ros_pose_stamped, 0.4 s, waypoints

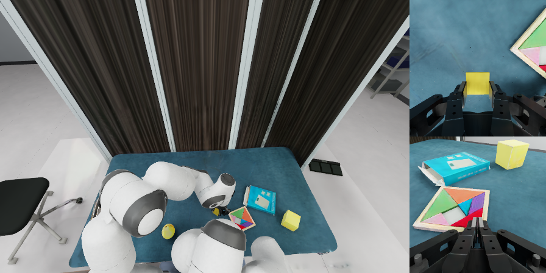R 236 -190 27, 42 -77 -49, -88 -48 1, 2. L 326 -82 71, -6 11 -99, -53 -85 -6, 32. Camera -47 -15 1090, 69 -1 -72, -2 -100 -1
right_pose: {position: {x: 0.2365, y: -0.1901, z: 0.0270}, orientation: {x: 0.744, y: -0.436, z: 0.433, w: 0.261}}
right_gripper: {position: 0.0022}
left_pose: {position: {x: 0.3265, y: -0.0823, z: 0.0715}, orientation: {x: -0.960, y: 0.272, z: 0.044, w: 0.046}}
left_gripper: {position: 0.0315}

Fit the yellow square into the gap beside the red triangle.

right_pose: {position: {x: 0.2296, y: -0.1854, z: 0.0053}, orientation: {x: 0.749, y: -0.452, z: 0.415, w: 0.248}}
right_gripper: {position: 0.0018}
left_pose: {position: {x: 0.3126, y: -0.1712, z: 0.0611}, orientation: {x: -0.966, y: 0.220, z: 0.110, w: 0.080}}
left_gripper: {position: 0.0175}
